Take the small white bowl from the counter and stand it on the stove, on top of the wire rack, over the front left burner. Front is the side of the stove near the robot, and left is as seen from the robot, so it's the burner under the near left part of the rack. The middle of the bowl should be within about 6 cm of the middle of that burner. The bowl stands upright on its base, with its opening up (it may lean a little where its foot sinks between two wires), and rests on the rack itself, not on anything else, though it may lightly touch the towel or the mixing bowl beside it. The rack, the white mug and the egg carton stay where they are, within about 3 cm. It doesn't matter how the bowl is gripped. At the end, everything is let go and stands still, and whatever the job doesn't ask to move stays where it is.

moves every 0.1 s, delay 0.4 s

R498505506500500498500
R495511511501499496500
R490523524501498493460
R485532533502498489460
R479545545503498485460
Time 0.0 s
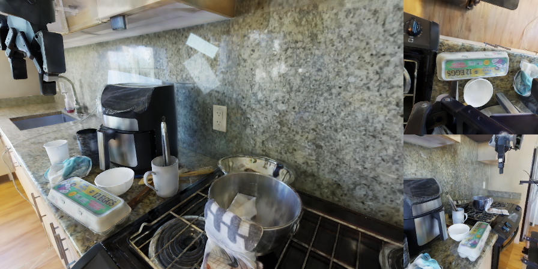C518 R425508341474596509414473544090e358440250

R475553552503498482460
R473559556503497480465
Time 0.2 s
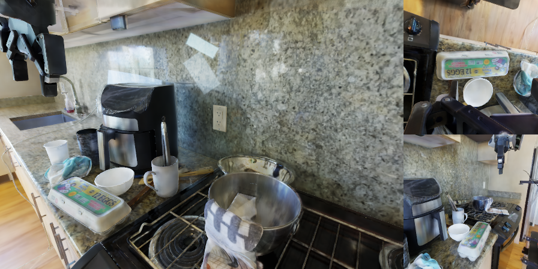C518 R425509343476597509414474543088e358440250

R473562557503497479475
R476564558503497479485
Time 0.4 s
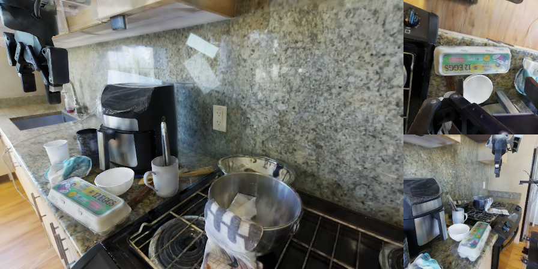C518 R422514349480597510412478541072e357440251

R479566558504497479495
R483569558504497480500
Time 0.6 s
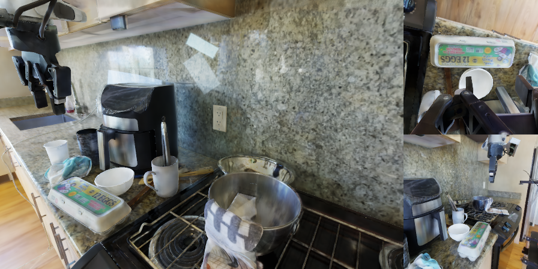C518 R418522357489599512409485539053e356440252

R486571559504496480500
R491574556504496482500
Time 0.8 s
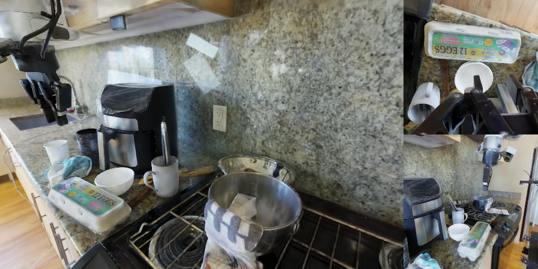C518 R412533368502599514407496537032e357439256

R497572553504497484500
R501555540504499490500
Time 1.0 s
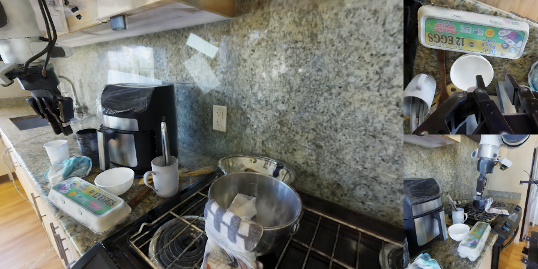C518 R409543377513598516406507535033e358439263

R507549536503500496500
R512545535
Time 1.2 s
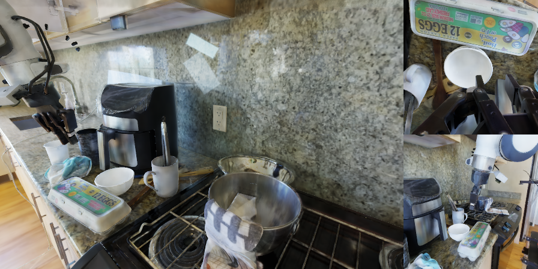C518 R406551383521596518407515533033e360438269

R514538531
R513535526
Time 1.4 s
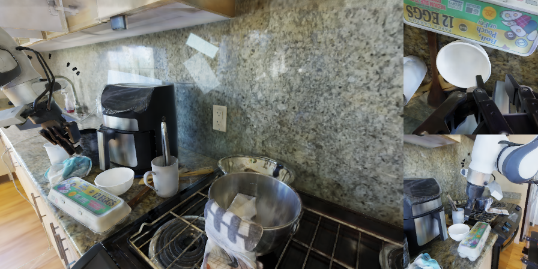C518 R404562389530594519408523531033e365439279

R511522519
R509511514
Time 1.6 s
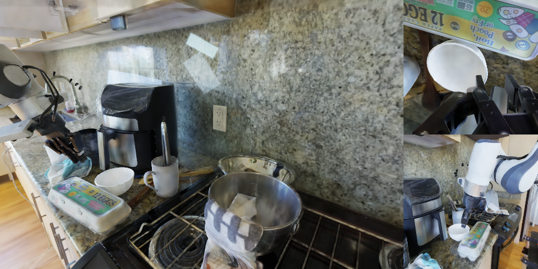C518 R404570392532593520408525530033e370441287

R507502511
R506497509
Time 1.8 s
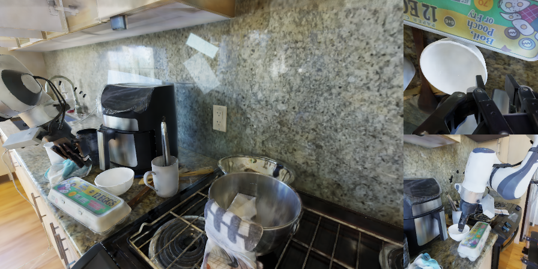C518 R405576395532592520408525530033e375443293

R505496507
R505497506
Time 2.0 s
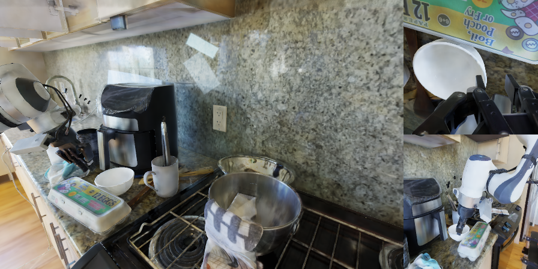C518 R406580397531593520408525531033e378445297

R504498504
R503499502
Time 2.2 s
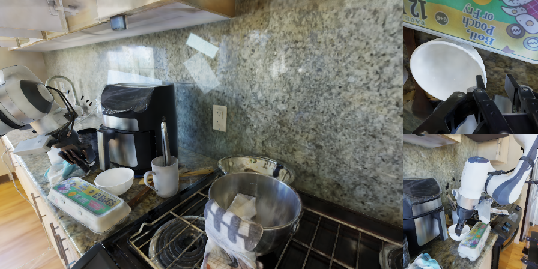C518 R407581398531593520408524531033e379446298

R502501501
hold
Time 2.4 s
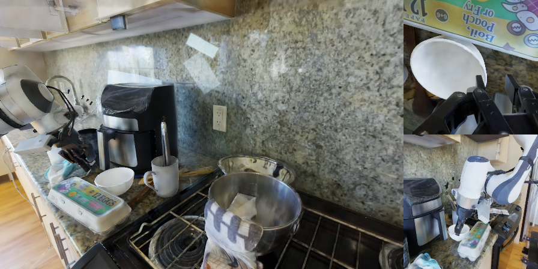C518 R407580399532593521408524531033e379446298

hold
hold
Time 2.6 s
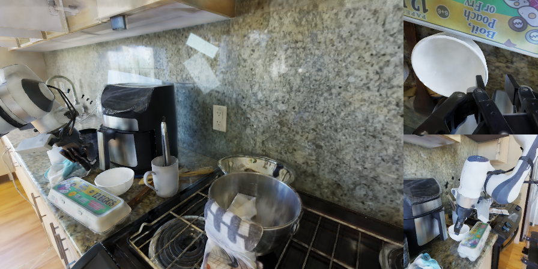C518 R408579399532592521408524531033e379446298

hold
hold
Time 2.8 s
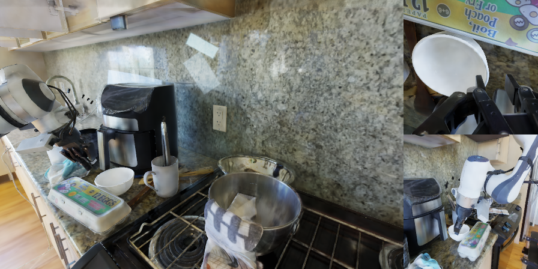C518 R408580399532592522408524532033e379446298

hold
R502506502
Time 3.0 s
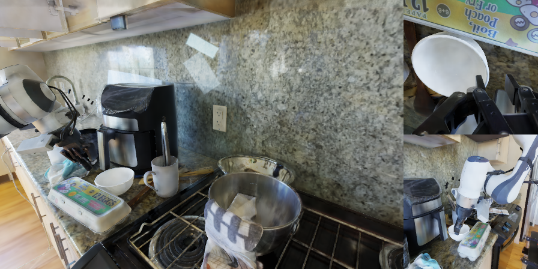C518 R408580399532592521408524532033e380446298

R505512503
R509524506
R512534509
R512535510
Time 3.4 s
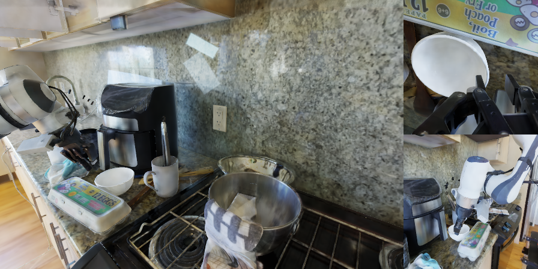C518 R408580399532592522408524532033e380446298

R509534511
R505526511
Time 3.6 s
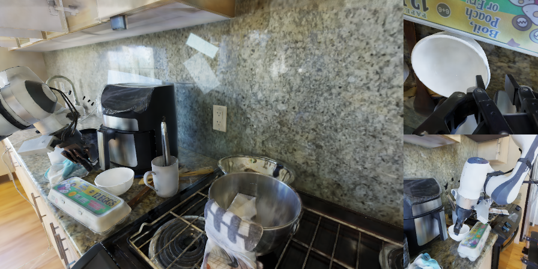C518 R409581400532592522408525531033e381447299

R503520510
R500511508
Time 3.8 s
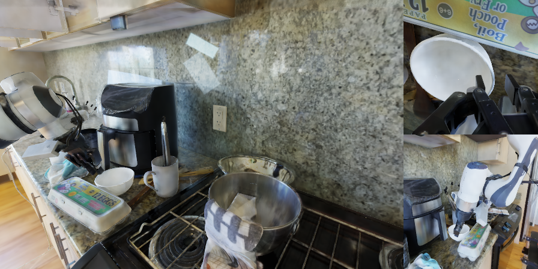C518 R411585400532592522408525532033e383449302

R499504506
R498500505
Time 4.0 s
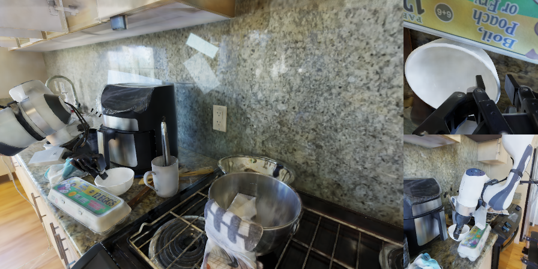C518 R413591401531592521408524532033e386451305

R498498504
R498498503500500499468
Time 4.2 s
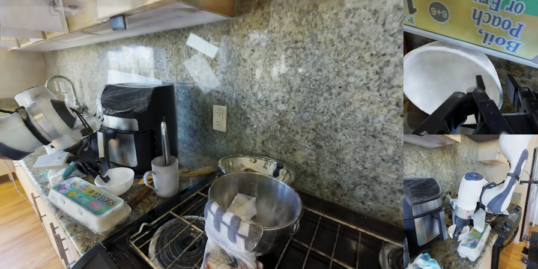C518 R414594402531593521408524532033e388453308

R498498502500500499468
R498499501500500499471
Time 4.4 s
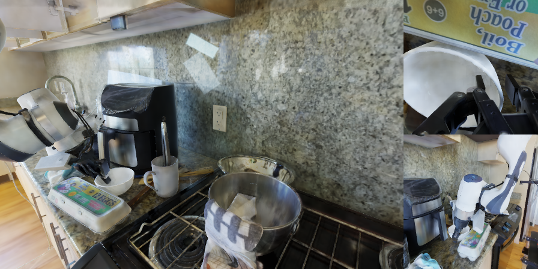C518 R414595402531593521408523532033e389454309

R498499500500500499481
R499499499500500500491
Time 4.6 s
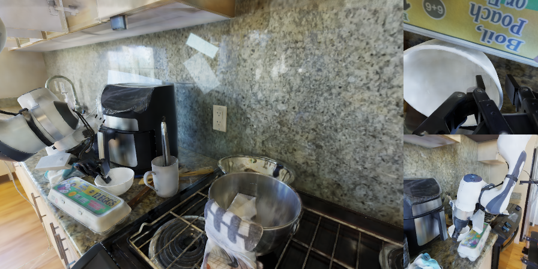C518 R414595403531593521408523532031e388454309

R498501497499500500493
R498501497499501500493
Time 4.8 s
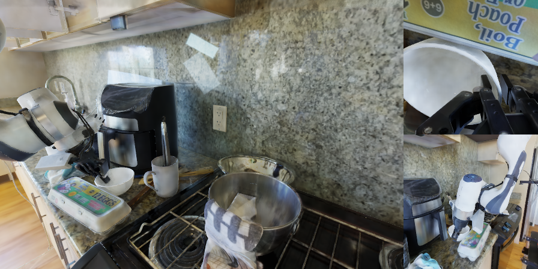C518 R414595403531592522408524531010e388454309

R498501497499501500493
R498501497
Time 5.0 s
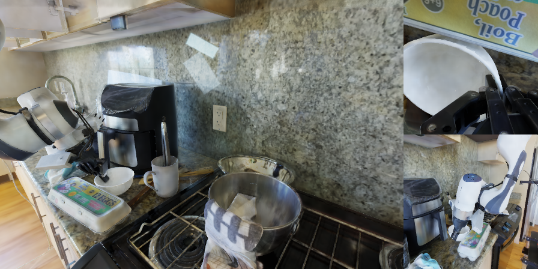C518 R414594404532592522408524531008e388454309

R498501497
R498501497
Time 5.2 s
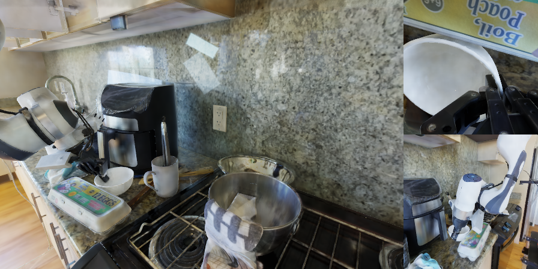C518 R414594404532592522408524531008e387454309

R499501497
R499501497
R499501497
R500501497
R500501497
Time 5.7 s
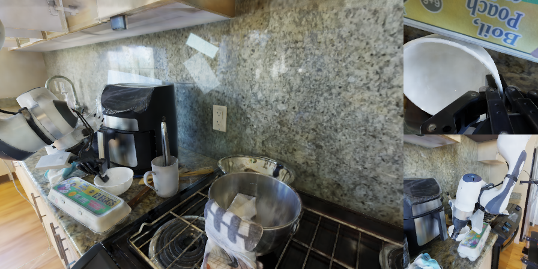C518 R414594404532592522408525531008e387454310

R500501497
R500501497
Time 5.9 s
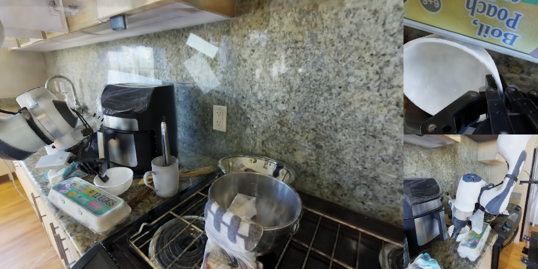C518 R413594404532592522408525532008e387454310

R500501498
R500501498
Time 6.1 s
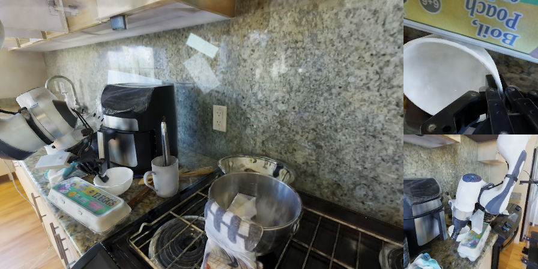C518 R413594404532592522408525532008e387454310

R500501498
R500501498
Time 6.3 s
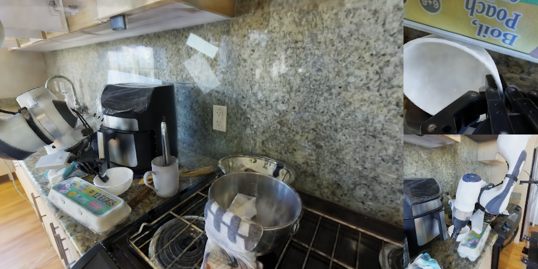C518 R413594403532592521409525532008e387454309

R500501498
R500501498
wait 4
R500495499
R499489498
R499477495
R499465494
R504448488
R511432483501497497493
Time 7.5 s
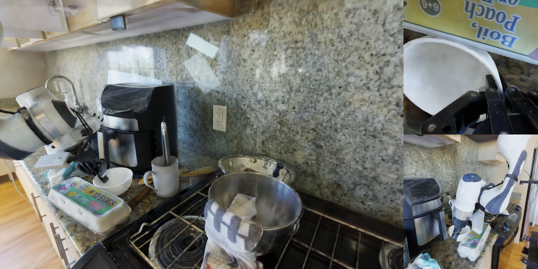C518 R413594403532592521409524533008e387454309

R526426469502497495493
R538426455502497494493
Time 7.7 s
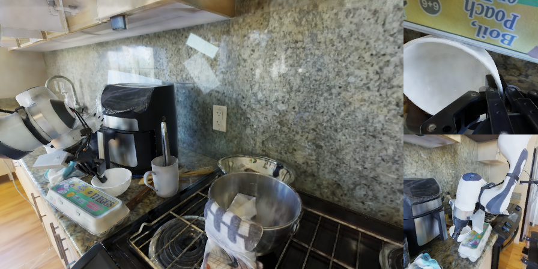C518 R412594402531593520409523533008e387453308

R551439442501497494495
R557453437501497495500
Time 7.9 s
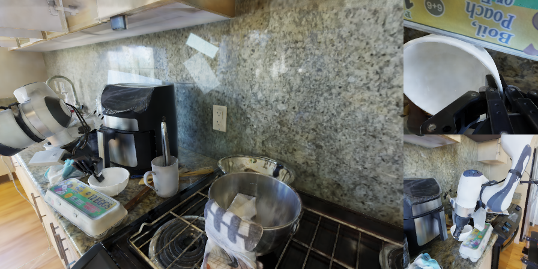C518 R411590400529594519408521534008e385451305

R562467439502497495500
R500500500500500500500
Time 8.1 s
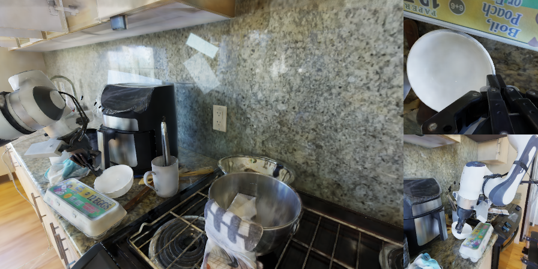C518 R414582396529594519408521534003e382446298

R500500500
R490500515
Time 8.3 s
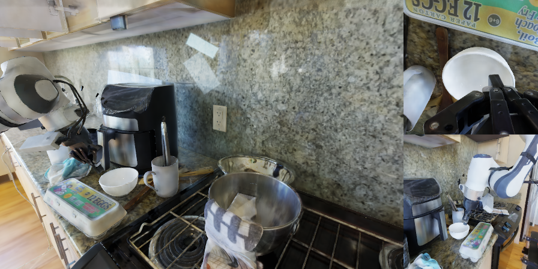C518 R424574383531594516409524534001e376442288

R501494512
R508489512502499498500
